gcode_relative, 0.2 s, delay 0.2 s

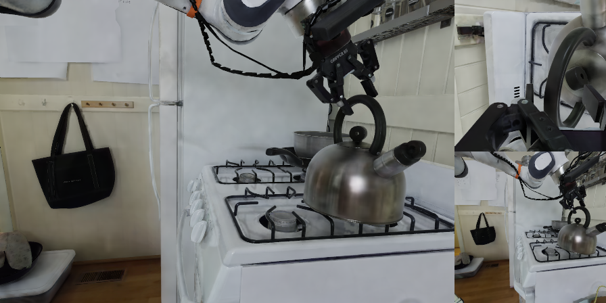R 464 -665 270, 36 -49 -79, -48 63 -61, 56. Camera -108 -661 251, 88 44 -17, 45 -89 4

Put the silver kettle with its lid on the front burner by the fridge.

G91 G1 X-0.4 Y-0.2 Z0.2 A-0.1 B0.0 C0.2 S11.7
